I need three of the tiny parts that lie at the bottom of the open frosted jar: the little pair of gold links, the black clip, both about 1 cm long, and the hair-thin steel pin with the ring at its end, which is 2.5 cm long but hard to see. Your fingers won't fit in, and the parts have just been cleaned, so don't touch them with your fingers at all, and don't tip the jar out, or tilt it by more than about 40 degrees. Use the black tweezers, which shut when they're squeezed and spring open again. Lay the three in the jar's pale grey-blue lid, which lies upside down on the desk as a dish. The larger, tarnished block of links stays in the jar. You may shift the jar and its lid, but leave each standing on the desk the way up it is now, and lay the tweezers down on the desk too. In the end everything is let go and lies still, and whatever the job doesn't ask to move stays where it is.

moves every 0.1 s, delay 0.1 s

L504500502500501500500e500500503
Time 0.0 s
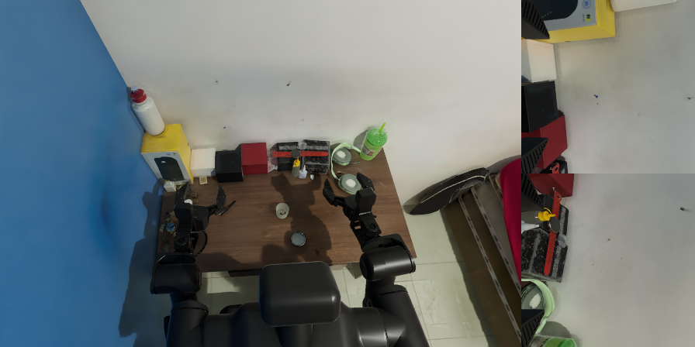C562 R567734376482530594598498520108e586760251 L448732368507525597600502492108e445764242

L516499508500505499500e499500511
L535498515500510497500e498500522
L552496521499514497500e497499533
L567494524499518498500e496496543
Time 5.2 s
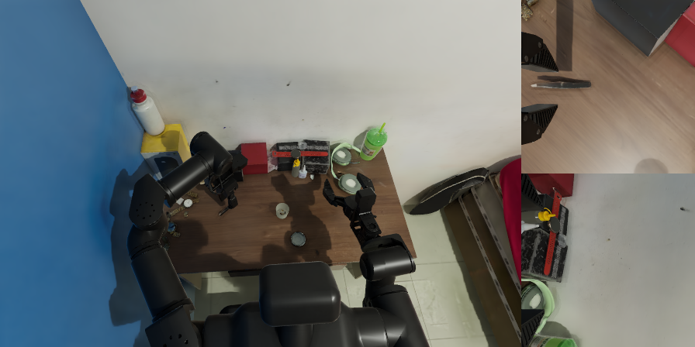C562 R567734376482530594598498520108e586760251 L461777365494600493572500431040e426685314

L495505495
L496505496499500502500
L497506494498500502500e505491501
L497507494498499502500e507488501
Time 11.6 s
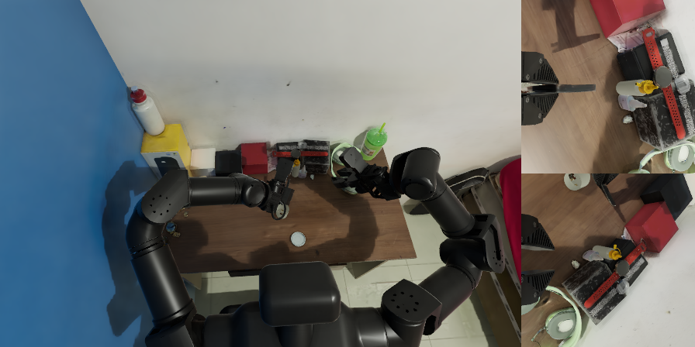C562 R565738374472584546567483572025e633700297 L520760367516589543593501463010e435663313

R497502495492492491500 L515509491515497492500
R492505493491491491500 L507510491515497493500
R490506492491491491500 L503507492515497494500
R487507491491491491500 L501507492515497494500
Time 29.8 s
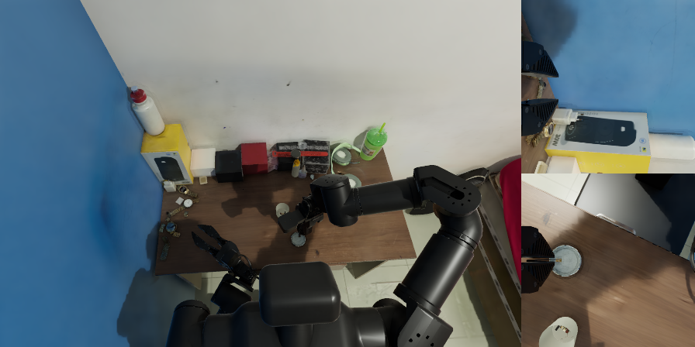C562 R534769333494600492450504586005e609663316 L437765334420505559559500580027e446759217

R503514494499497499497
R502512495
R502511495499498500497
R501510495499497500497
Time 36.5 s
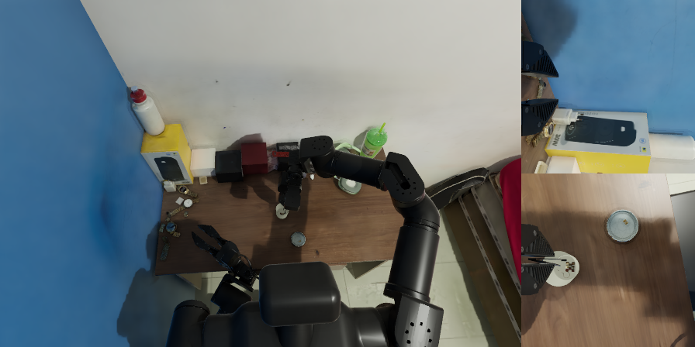C562 R522770361498600491401499513008e591676326 L437765334420505559559500580027e446759217

R501509500
R501510499
R501509500
R501508500
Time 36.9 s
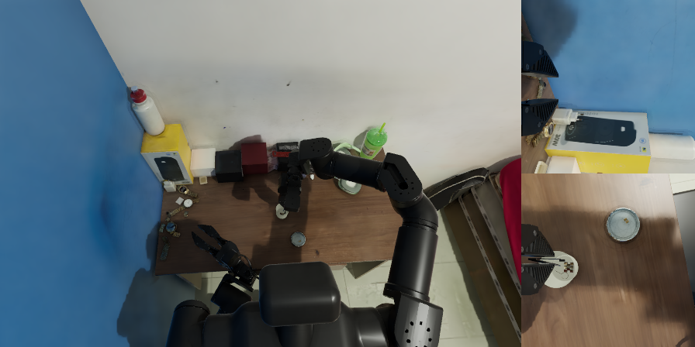C562 R522773361498600492401499513008e591677326 L437765334420505559559500580027e446759217

R501508500
R501507499
R501507499
R501505500
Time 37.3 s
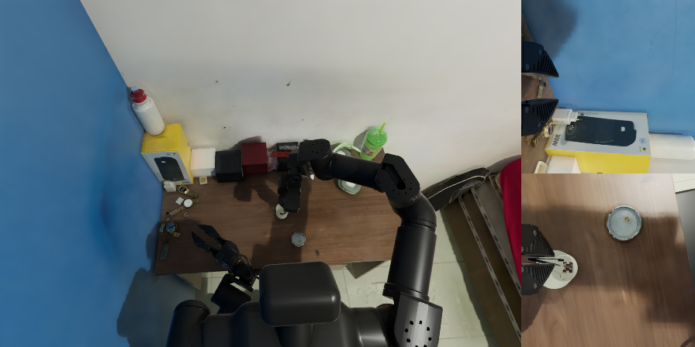C562 R522775361498600492401499513008e590678327 L437765334420505559559500580027e446759217

R501503500
R501502500
R501502499
R501502499
R501502499
hold
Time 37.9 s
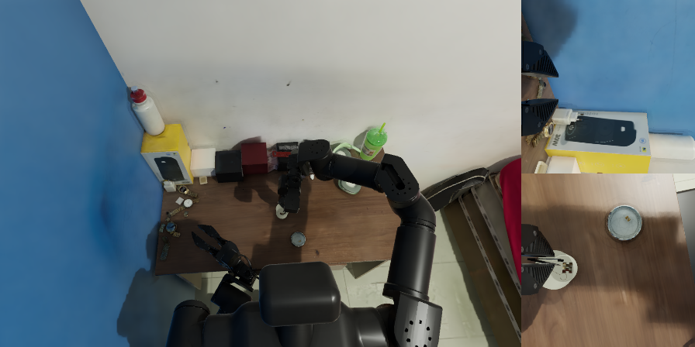C562 R522776361498600491401499513008e590678327 L437765334420505559559500580027e446759217

hold
hold
hold
R500500500500500500493
R500500500500500500493
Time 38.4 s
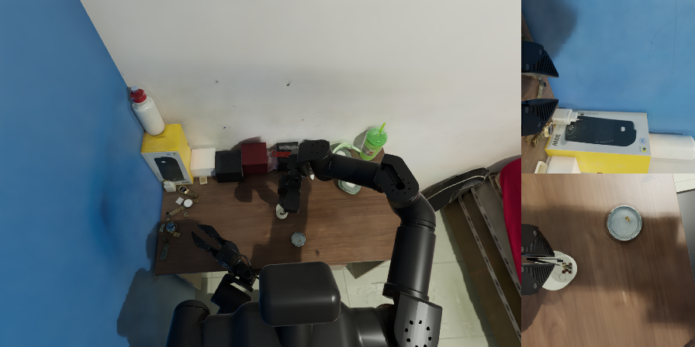C562 R522776361498600491401499513005e590678327 L437765334420505559559500580027e446759217

hold
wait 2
R500497500
R500494500
R500486500
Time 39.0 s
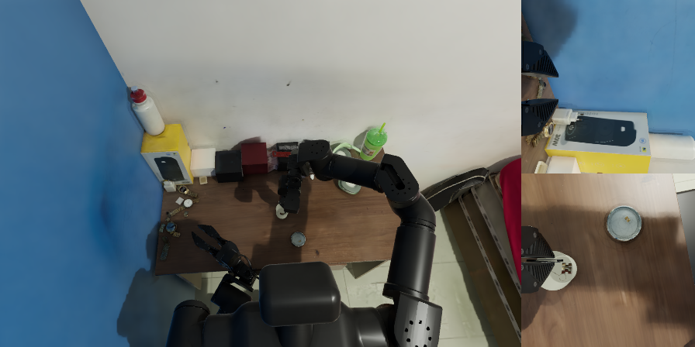C562 R522776360499600491401500513004e590678327 L437765334420505559559500580027e446759217

R500480502
R500473503
R499470502
R499470502
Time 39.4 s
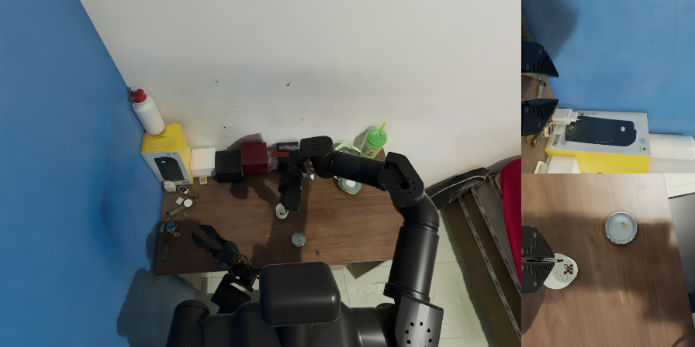C562 R522768360499600491401500513004e591674326 L437765334420505559559500580027e446759217

R499472503
R499483503
R499492502
R500497501
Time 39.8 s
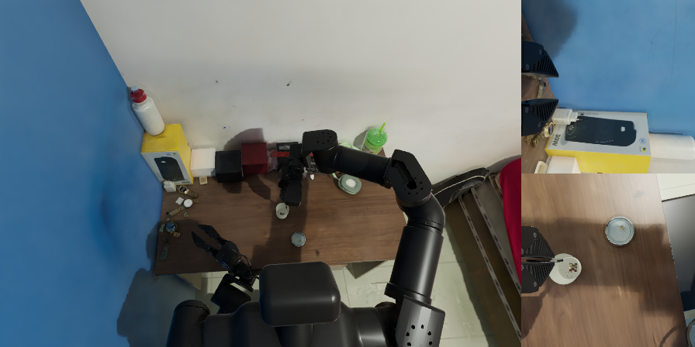C562 R522761361499600491401500512004e592671325 L437765334420505559559500580027e446759217

R500497501
R500497501
R500497501
R499498501
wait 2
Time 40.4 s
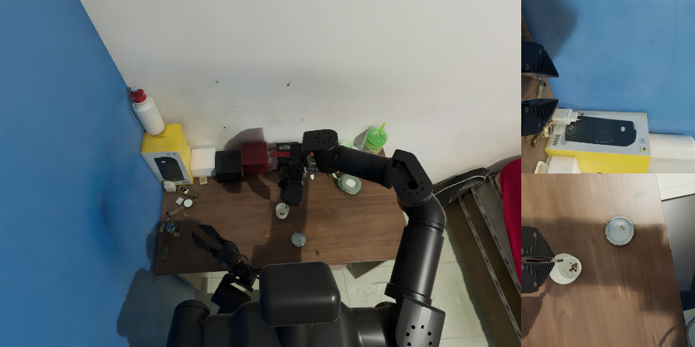C562 R522761361498600491401500513004e594671324 L437765334420505559559500580027e446759217

hold
R503498492500501500497
R506497483500502500497
R510499472500505500497
R513501466499507500497
R509501477499504500497
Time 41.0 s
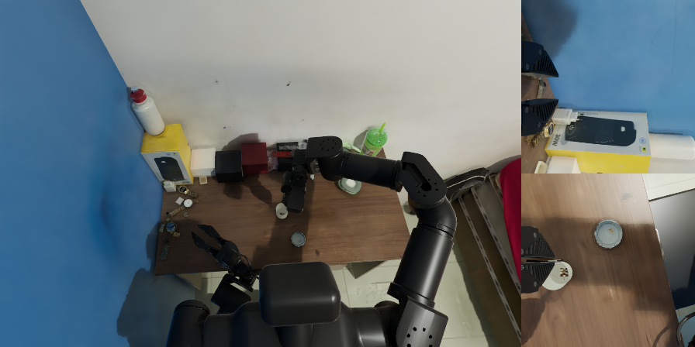C562 R525760351498600491402499520004e600668322 L437765334420505559559500580027e446759217

R509505478499505500497
R510509472500509500497
R509507477499506500497
R507512480499506500497e515508494
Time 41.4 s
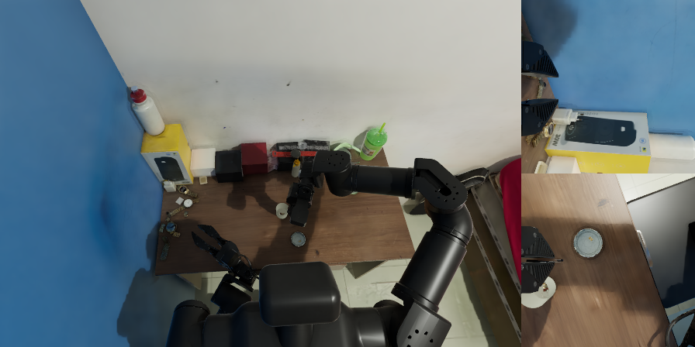C562 R529762343497600491404499528004e608667318 L437765334420505559559500580027e446759217

R507517483499509500497e515512494
R506518480498508500497
R503516487499505500497
R502517491
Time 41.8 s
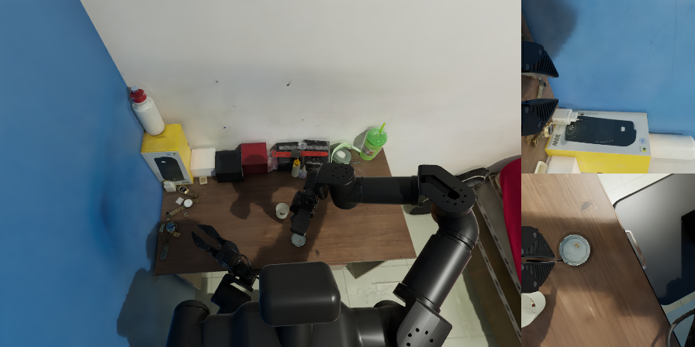C562 R531768338496599491408499539004e612670317 L437765334420505559559500580027e446759217

R502516494500501500497
R502513495
R502510496499501500497
R502510497
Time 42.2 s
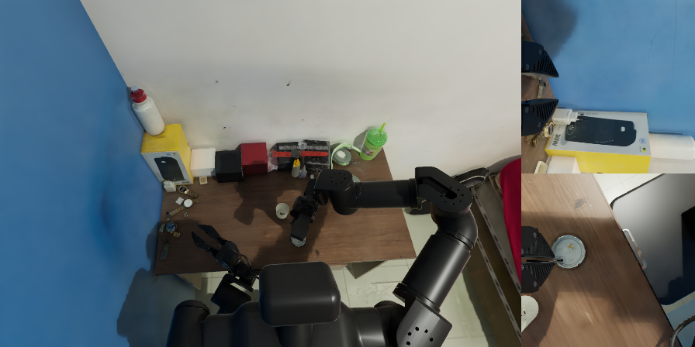C562 R532772336495599491408499540004e612672317 L437765334420505559559500580027e446759217

R502510497
R502507498
R501507498
R501507499
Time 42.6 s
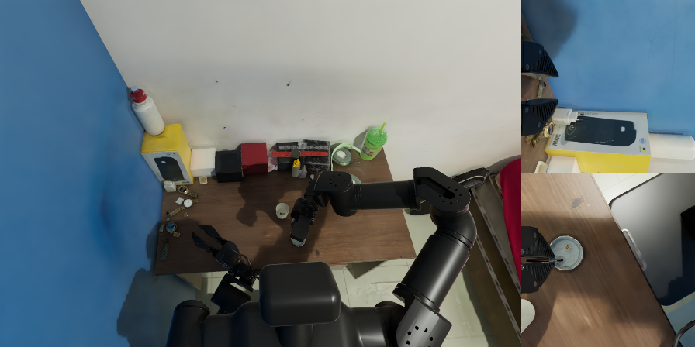C562 R532775336495599491409499541004e612673317 L437765334420505559559500580027e446759217

R501506498
R500504499
R500503499
R500502499
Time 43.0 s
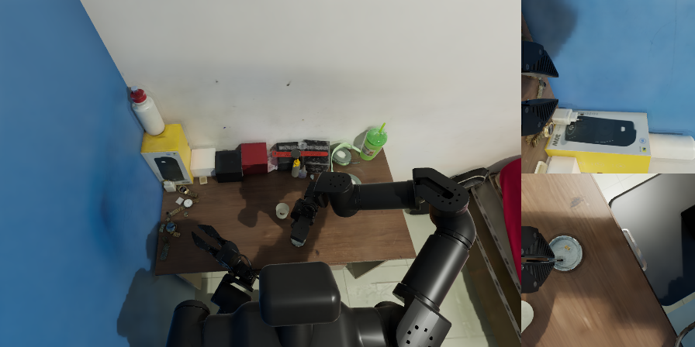C562 R532776336495599491409499541004e612673317 L437765334420505559559500580027e446759217

R501502499
R501502499
hold
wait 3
R500500500500501500514
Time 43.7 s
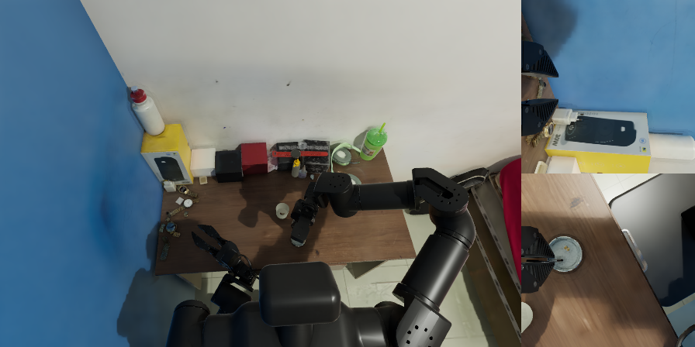C562 R532776336495599491409500541004e612673317 L437765334420505559559500580027e446759217

R500500500500501500506
hold
hold
hold
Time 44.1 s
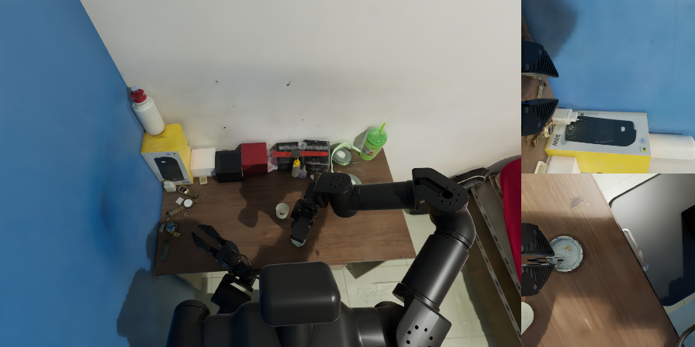C562 R532776336495599491409500541009e612673317 L437765334420505559559500580027e446759217

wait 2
R499489501
R498478502
R494467513501503500500
R491462519502506500500
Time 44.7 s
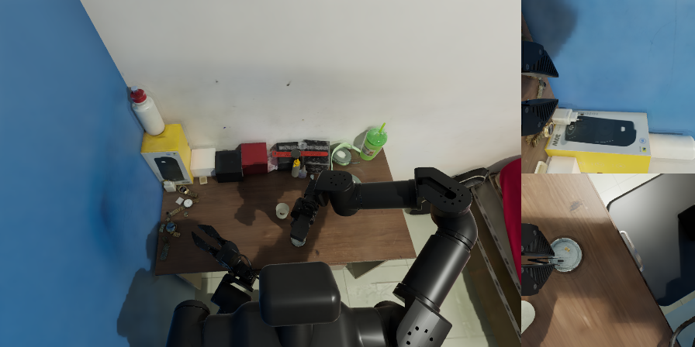C562 R532770336496599489410501543009e611671317 L437765334420505559559500580027e446759217

R487468529502508500500
R484477532502507500500
R487487526502506500500
R487493525501505500500e486506509
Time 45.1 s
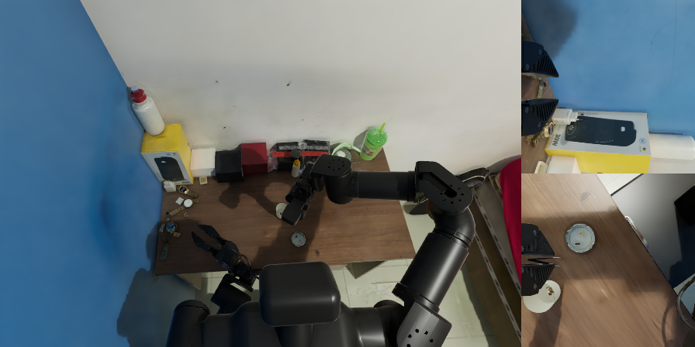C562 R526760346495600492414500552009e607668319 L437765334420505559559500580027e446759217

R487497526500504500500e484509511
R486499526500504500500
R491499515
R493500511
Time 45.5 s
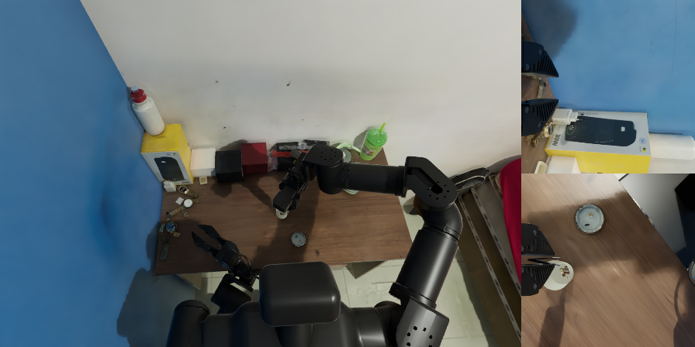C562 R521759355495600492417500556009e601670322 L437765334420505559559500580027e446759217

R493501512500501500500
R493501513
R494501510
R496501508501501500500
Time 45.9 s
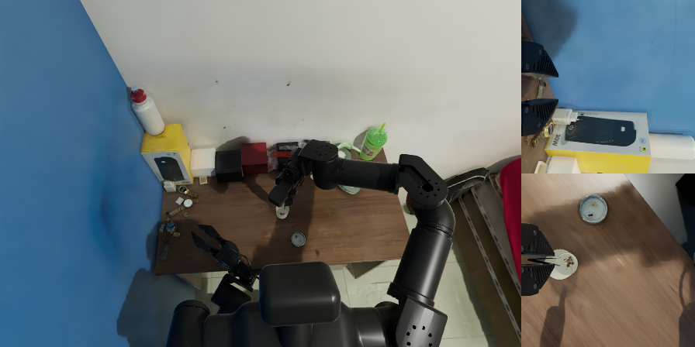C562 R519760359495600492418500557009e598670323 L437765334420505559559500580027e446759217

R496500507
R496500508
R496500508
R496501508500501500500
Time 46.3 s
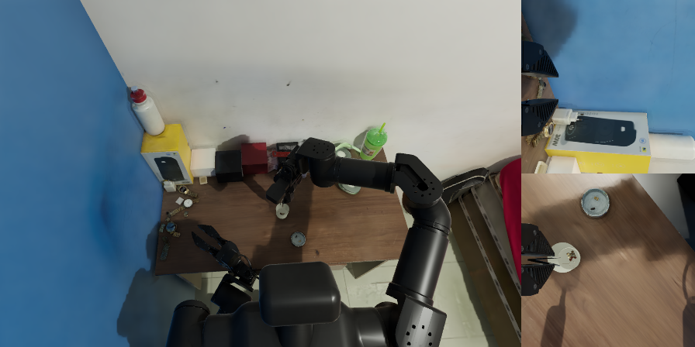C562 R518761362495600493418500558009e596671324 L437765334420505559559500580027e446759217

R497500505
R499499502
hold
hold
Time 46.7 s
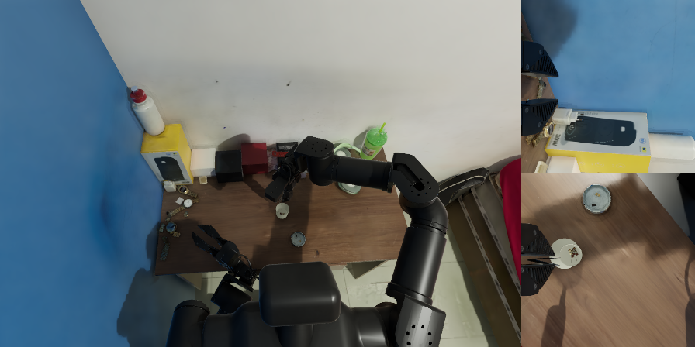C562 R517761363495600493419500558009e594672325 L437765334420505559559500580027e446759217

R500501499
R500503498
R500513499
R502522500
R502517499
R501514499
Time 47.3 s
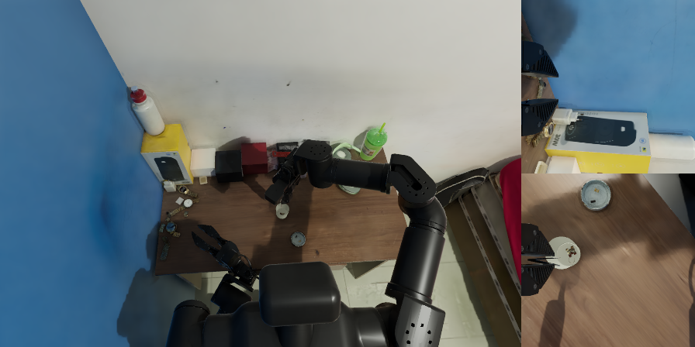C562 R517767362495600493419500558009e594674325 L437765334420505559559500580027e446759217

R500515501
R501517500
R501510500
R500508500
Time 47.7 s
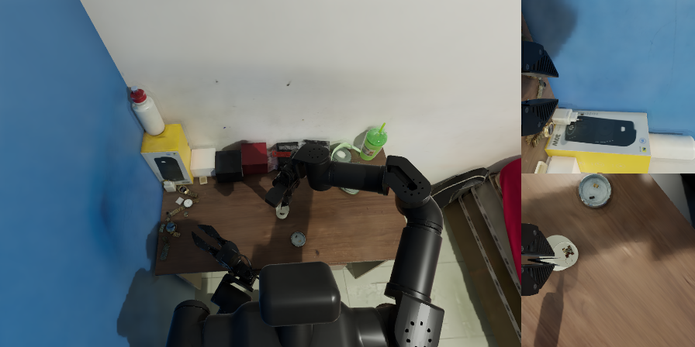C562 R517771362495600493419500558009e593676326 L437765334420505559559500580027e446759217

R500508501
R501509500
R501507500
R500507500
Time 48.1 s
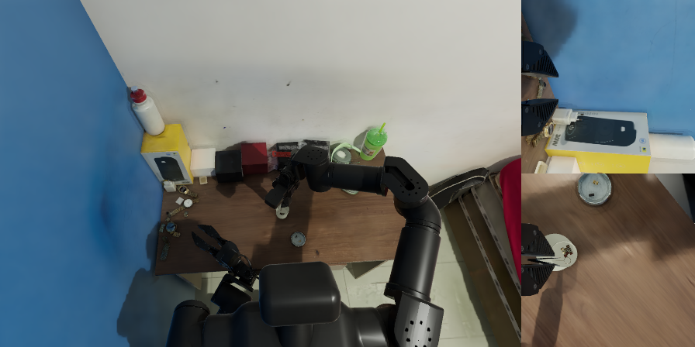C562 R517774362495600493419500558009e593678326 L437765334420505559559500580027e446759217

R500507500
R501506500
R501505501
R501503501
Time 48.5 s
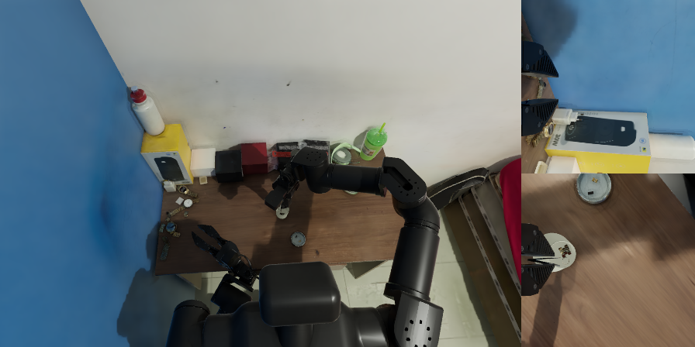C562 R517776362495600493419500558009e593679326 L437765334420505559559500580027e446759217

R500502500
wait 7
R501501501
R501502502
R501501501500500500491
R500500500500500500491
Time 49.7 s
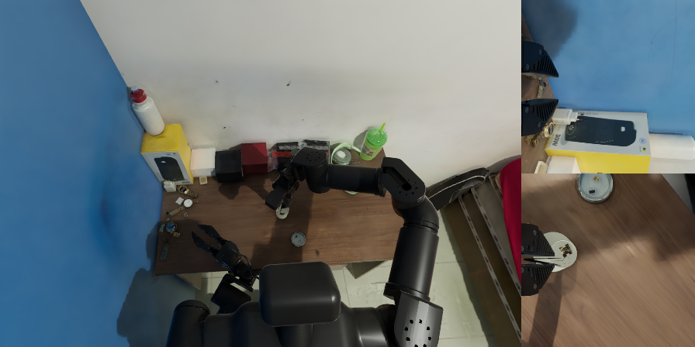C562 R517777363495600493419500558005e592679326 L437765334420505559559500580027e446759217

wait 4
R500498500
R500497500
R500493500
R500491501
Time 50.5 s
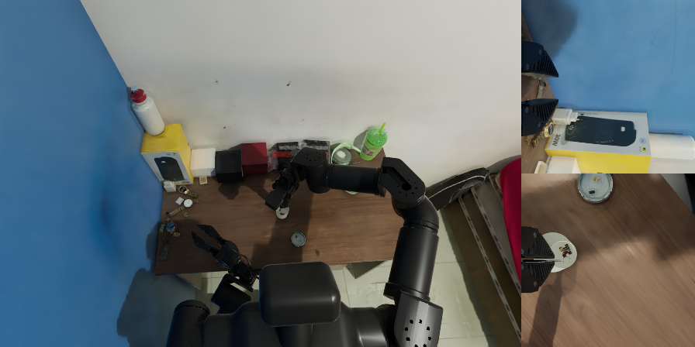C562 R517776362495600493419500558004e593679326 L437765334420505559559500580027e446759217

R500486502
R500482502
R499475502
R499472502
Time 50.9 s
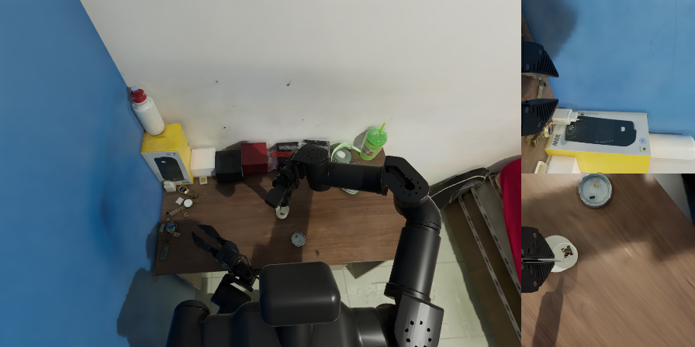C562 R517770362495600492419501558004e593676325 L437765334420505559559500580027e446759217

R499470503
R500470502
R500481502
R500492502e503501499
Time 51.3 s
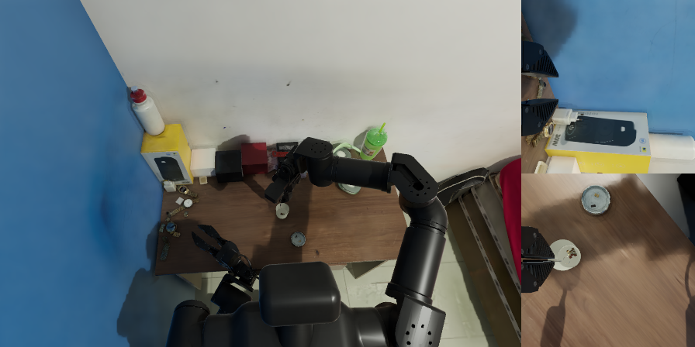C562 R517761362495600493419500558004e594672325 L437765334420505559559500580027e446759217

R501498501
hold
hold
hold
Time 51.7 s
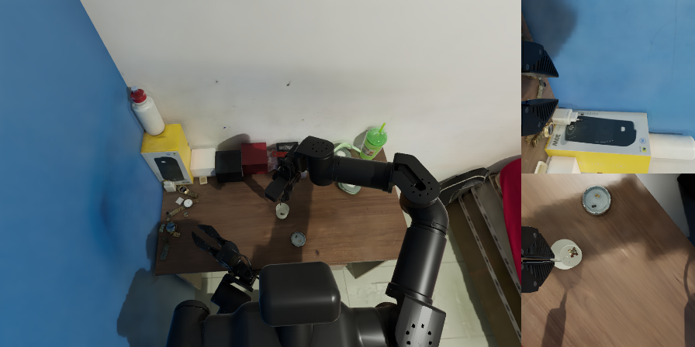C562 R517760362495600493419500558004e596672324 L437765334420505559559500580027e446759217

R504499493500501500498
R509498485500503500498
R514497476499505500498
R518498470499506499498
R511499480500503499498
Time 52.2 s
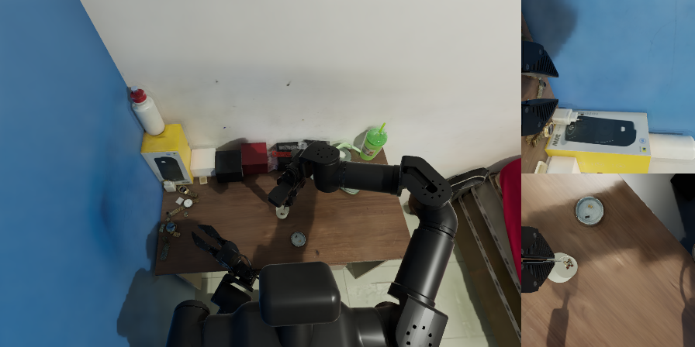C562 R523759354495600492423501564004e602670322 L437765334420505559559500580027e446759217

R511501480500505500498
R515503475499509500498
R512503480499505499498
R511506481499507499498
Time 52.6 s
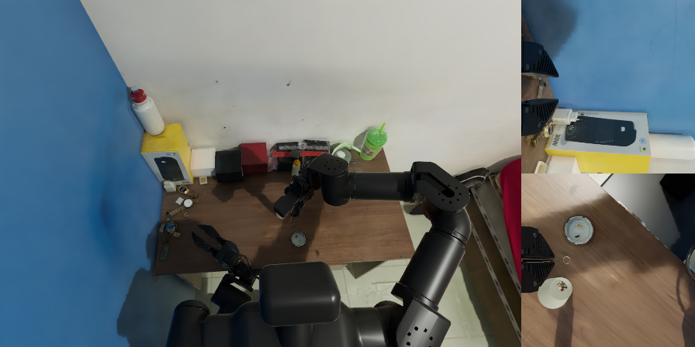C562 R527760346495600492428502569004e608670318 L437765334420505559559500580027e446759217

R514510476499511499498e515509493
R515516473498512499498e514513494
R510518477498511499498
R508516483499509499498
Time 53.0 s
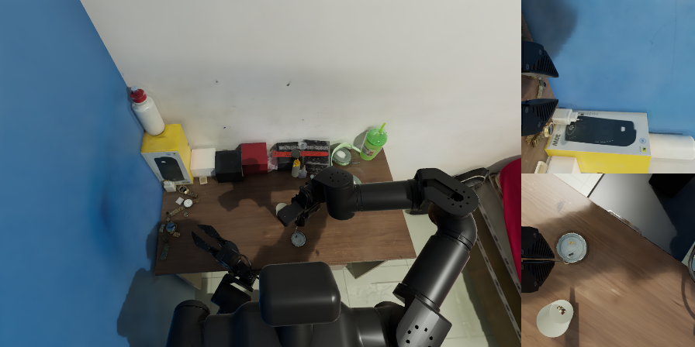C562 R533766338495600491441504581004e612673317 L437765334420505559559500580027e446759217

R504514489499505500498
R503514494499503500498
R502513496
R502512495
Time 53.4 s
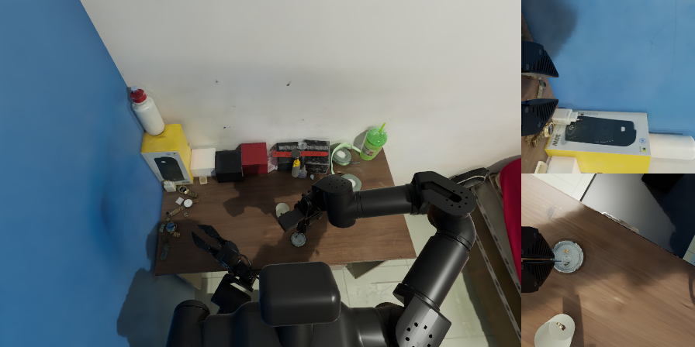C562 R534771335495599491446505584004e613675317 L437765334420505559559500580027e446759217

R502510496499501499498
R502509497
R501508497500501500498
R501506498
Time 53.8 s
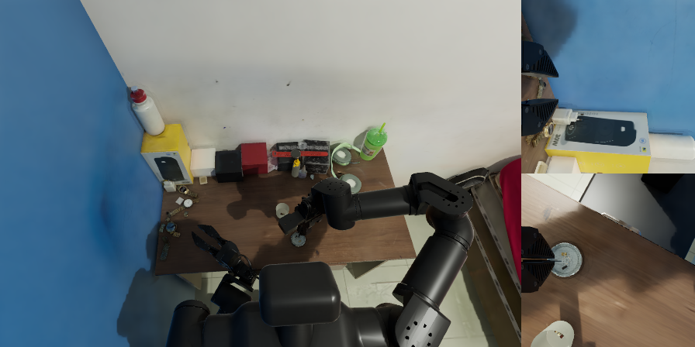C562 R535774334495599491447505584004e613677317 L437765334420505559559500580027e446759217

R501505498
R501506499
R501505500
R500503500
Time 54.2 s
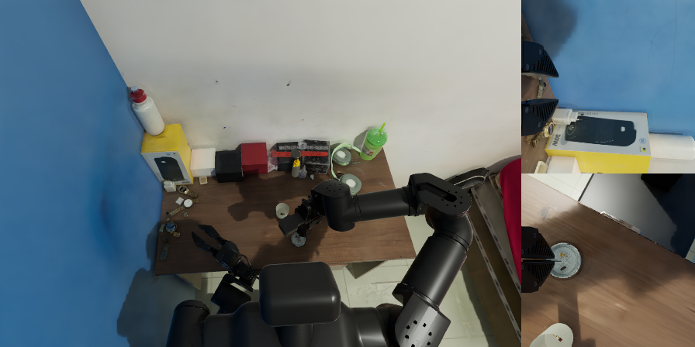C562 R535776333495599491447505585004e613678317 L437765334420505559559500580027e446759217

hold
hold
hold
R500500500500500500514
R500500500500500500506
